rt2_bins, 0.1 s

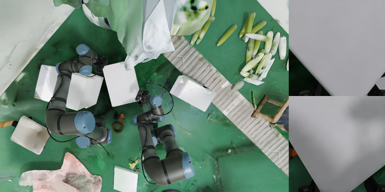R 307 -169 290, -3 42 -91, 90 -38 -20, 69. L 551 119 287, -34 -26 -90, -85 49 19, 71. Camera 452 -213 1565, -10 0 -99, 1 -100 0

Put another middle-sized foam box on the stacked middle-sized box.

0 128 128 130 128 128 129 83 127 128 130 128 129 129 77
